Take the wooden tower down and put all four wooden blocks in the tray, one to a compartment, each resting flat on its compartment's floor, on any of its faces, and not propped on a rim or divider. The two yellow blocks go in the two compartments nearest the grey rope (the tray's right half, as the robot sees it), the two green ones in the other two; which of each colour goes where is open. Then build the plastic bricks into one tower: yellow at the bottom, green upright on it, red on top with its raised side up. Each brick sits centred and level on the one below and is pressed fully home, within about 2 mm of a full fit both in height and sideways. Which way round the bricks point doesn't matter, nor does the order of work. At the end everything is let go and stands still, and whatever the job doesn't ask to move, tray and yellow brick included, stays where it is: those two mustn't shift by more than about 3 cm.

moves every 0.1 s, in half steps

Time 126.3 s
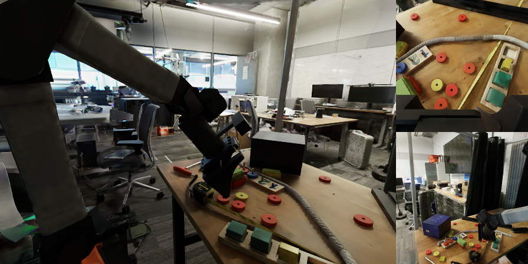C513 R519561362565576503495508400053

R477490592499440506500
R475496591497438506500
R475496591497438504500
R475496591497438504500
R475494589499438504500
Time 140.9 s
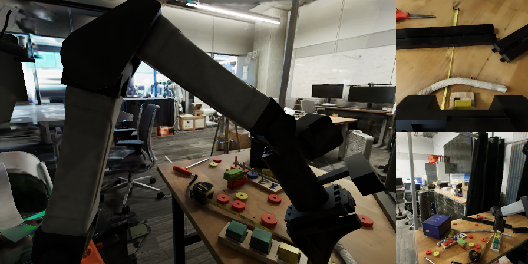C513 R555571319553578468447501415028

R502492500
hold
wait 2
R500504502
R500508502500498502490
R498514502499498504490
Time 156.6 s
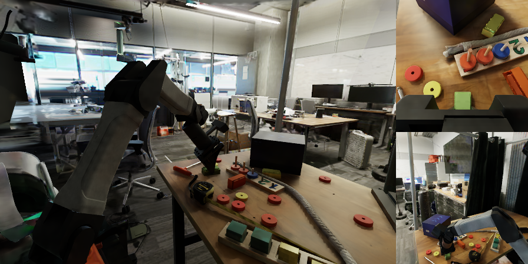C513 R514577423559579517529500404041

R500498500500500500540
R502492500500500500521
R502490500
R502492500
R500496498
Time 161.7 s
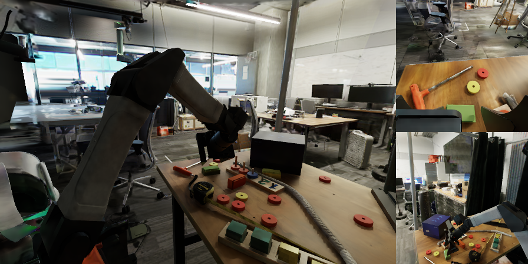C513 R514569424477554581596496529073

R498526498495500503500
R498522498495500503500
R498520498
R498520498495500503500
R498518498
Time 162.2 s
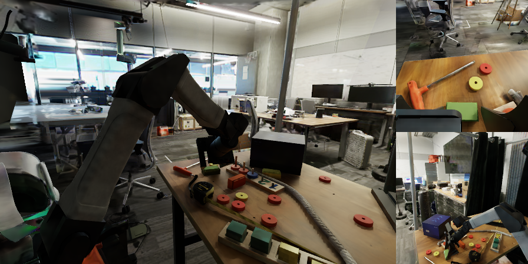C513 R514573424476556580596499529073

R498518498495502503500
R498518498
R498514498
R498510498
R498506498
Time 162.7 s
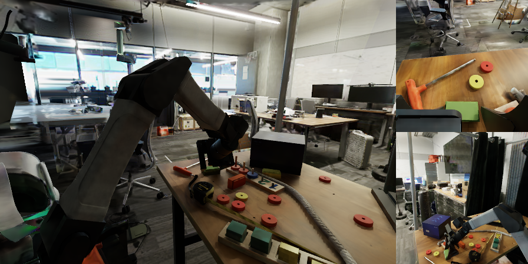C513 R514575424476556579596500529073

R497508495
R497508495
R497506495
R497508495
R497508495
R497508495
R497508495
R497508495
R499506496
R498504498
hold
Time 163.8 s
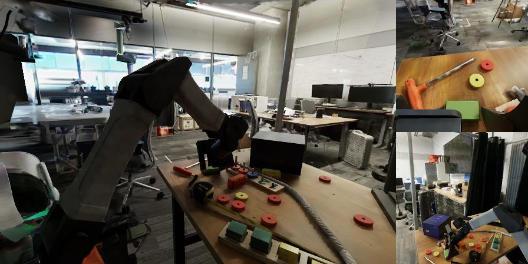C513 R513576423476557579596501528073

hold
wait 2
R500500500500498500460
R500500500500498500460
R500498502500498500460
R500498500500498500460
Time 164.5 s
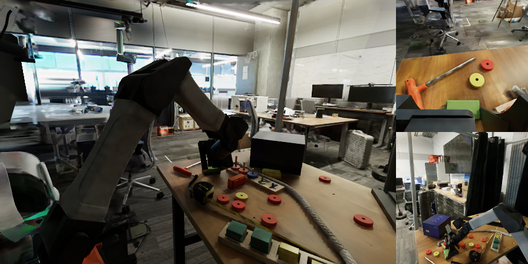C513 R513576423476557579596501528060

R500498502500498500460
R500498502500500500460
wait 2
R504472503505500497490
R505444505509500491490
R507434507512500490490
R507426509514500488490
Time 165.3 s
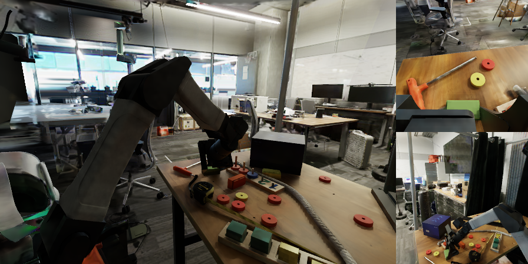C513 R513576423476557578596502529060

R515414508514504488490
R523404507514508488490
R548386503514518488490
R575368498514530488490
R596366493512534486490
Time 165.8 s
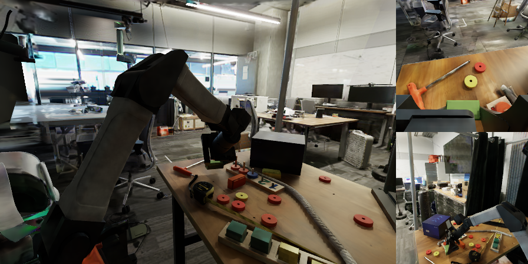C513 R518568422481557580598501522060

R603374488512536486490
R595388487512534488490
R591408484509532491490
R593420483507532491490
R595430485507532491490
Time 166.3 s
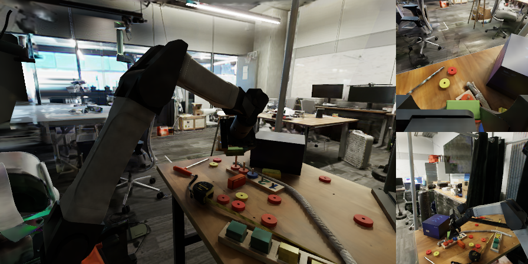C513 R536554419500555584600496502060

R598460481505532495490
R598488479502532498490
R594502479500532500490
R592512481500532500490
R587512484503532496490
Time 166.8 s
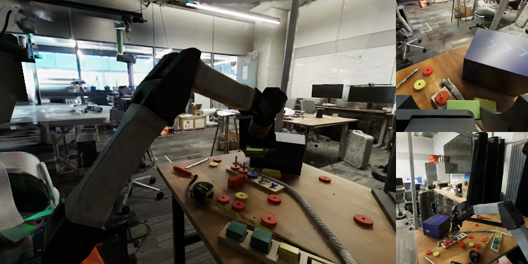C513 R551555416514556582599496486060

R581512485505530497490
R560502488505524497490
R548502491505520497490
R541500496505516495490
R537504497505516495490
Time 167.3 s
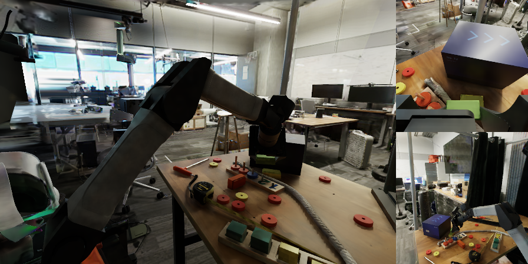C513 R561561414525555580596496473060

R533510495502514498490
R527512492502514500490
R525510491502512498490
R523500493503510496490
R519502493502510498490
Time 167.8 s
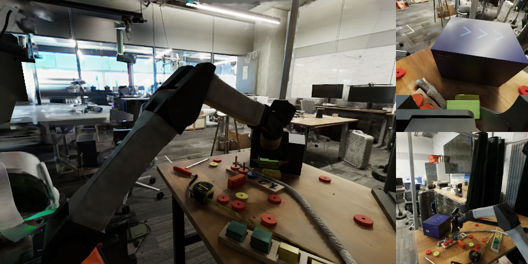C513 R564564414529555578595496469060

R517508492502510500490
R517514492502510500490
R513514492500508500490
R510510489500506500490
R509506491
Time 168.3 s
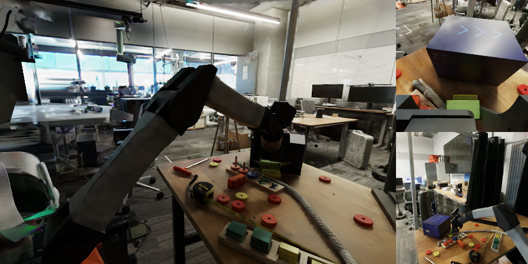C513 R565565414530555578594495467060

R507504491
R507506491
R507504491
R505506491
R503502494
hold
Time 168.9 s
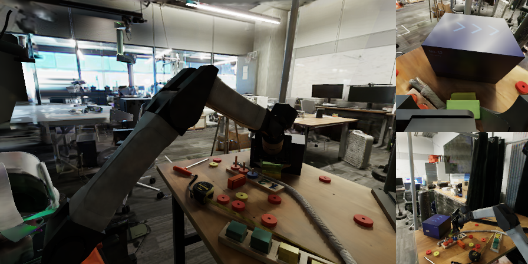C513 R566566413532555577593496465060

R500496502
R500496502
R500496502
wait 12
R502498514508496497490
R505496525513492496490
R499504524512490500490
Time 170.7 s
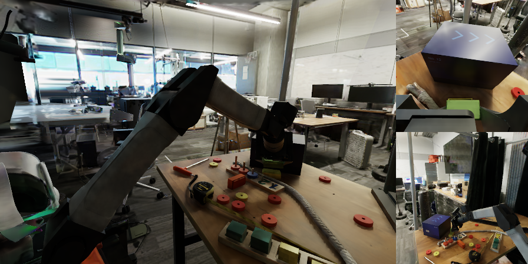C513 R568564415534550580593493465060

R490524517507490507490
R490534513503492508490
R491538509501494508490
R493534507501496506490
R493530505501496506490
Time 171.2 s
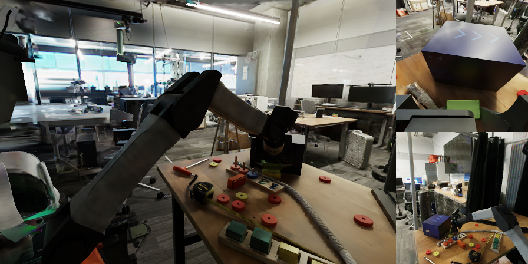C513 R568566416531548582594494467060

R491532505499496508490
R490536503499496510490
R490534503499496508490
R492526503499496506490
R492520503499496506490
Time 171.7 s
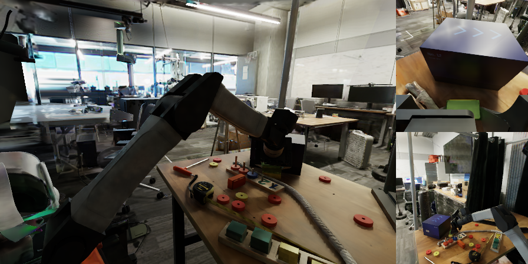C513 R568568416531549582594495467060

R492518503499496506490
R492518503499496506490
R492518503499496506490
R494516501
R496508501
R498506502
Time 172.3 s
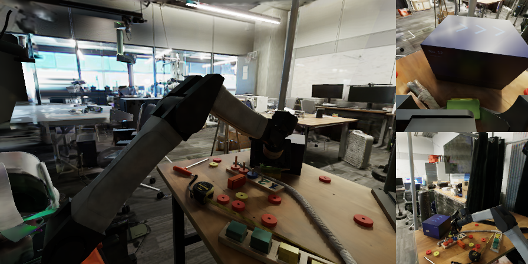C513 R567570416529550582595497469060

R500506500
R500506500
R500504500
R502504500
R500504500
R500504500
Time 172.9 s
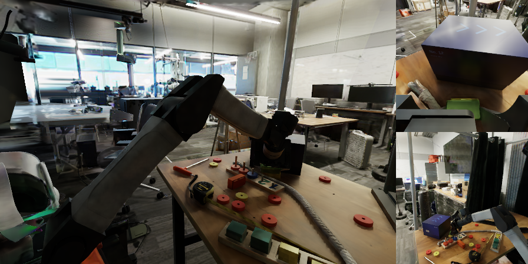C513 R567570417528550582595498469060

R500504498
R500504498
R500504498
R500504500
R500504498
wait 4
R500504500
R504502501500500498490
R508502503501500496490
R509502505503500494490
R513502506503502494490
R513504506503502494490
R514506504503504494490
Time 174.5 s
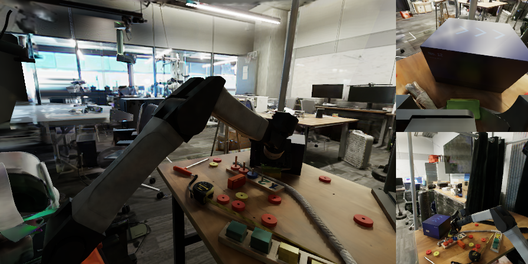C513 R568570418529547584595496470060

R516506504503504494490
R514508502501504496490
R507528495496506501490
R503548490491506505490
R502568486482506514490
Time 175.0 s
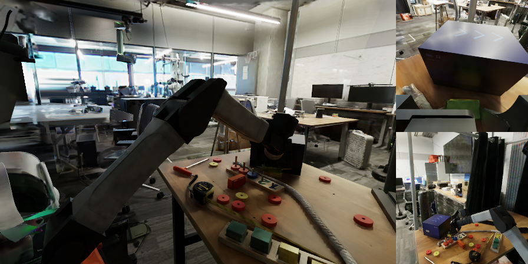C513 R569570419529545584595495469060

R501588482472504524490
R495602477466502530490
R490616470461500531490
R484622469468502528490
R480628467476504527490
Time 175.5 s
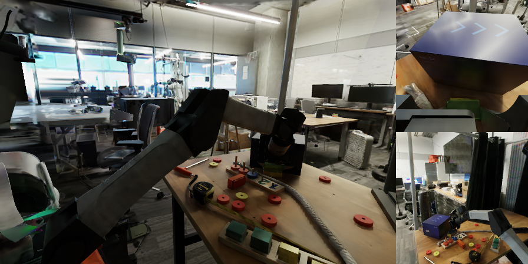C513 R570570419522556580596502472060

R476630468475506519490
R472628472474504513490
R472630466473506516490
R476630458475508523490
R481588475482504516490
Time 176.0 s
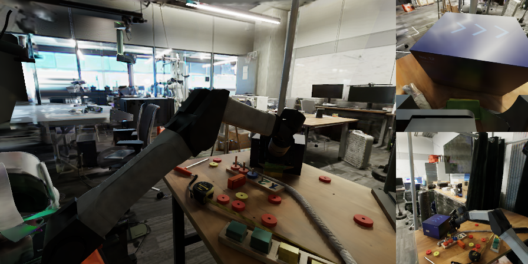C513 R571570420523555581596501473060

R487544494489500507490
R490524501494498503490
R495504503498498500490
R496508501
R496510499
R496508501
R496510499
R496510501
R496510499
R496510499
R496508499
R496508499
R496508499
R498498500
R500488500500500498490
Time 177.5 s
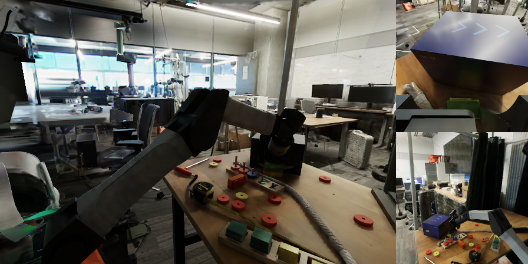C513 R570570419522555580596501473060

R502468502505500495490
R503448505507500493490
R501438504507500491490
R503428505508500489490
R501432496506504489490
R497434492502508488490
R494442485499510490490
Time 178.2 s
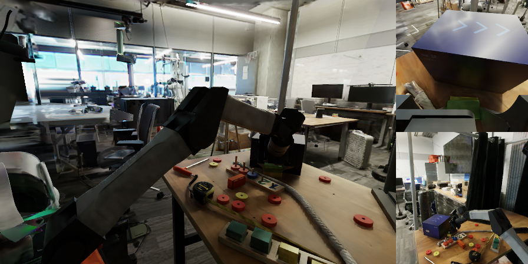C513 R569570418523556579596500472060

R494446487499510492490
R495450491499508492490
R495454491499508492490
R497454492499508492490
R497460494499506494490
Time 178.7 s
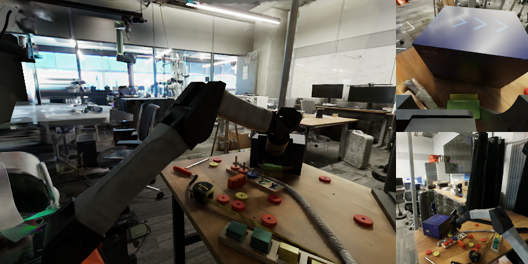C513 R568570416525559577595498470060

R499466494501506496490
R499466494501506496490
R499466494501506496490
R499466494501506496490
R499464494501506496490
R499466494501506496490
R499466494501506496490
R498466498
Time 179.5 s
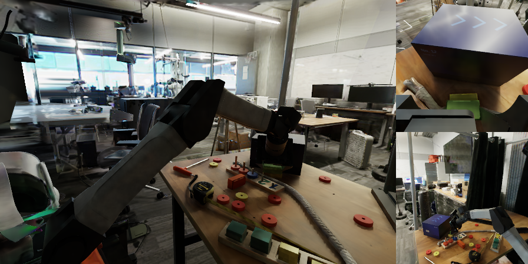C513 R568570415527560575595498468060

R500466500
R501468504505500495490
R501470506505498495490
R501470508507496495490
R501472508507496495490
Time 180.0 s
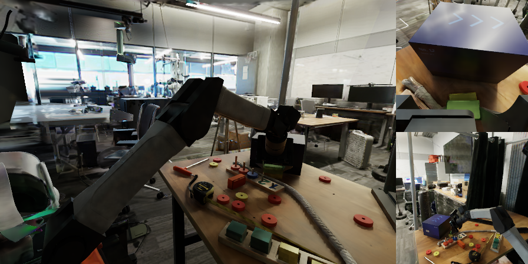C513 R568569414529561574594497465060

R501474508506496497490
R501478508505496497490
R499486508
R501490508
R501490506
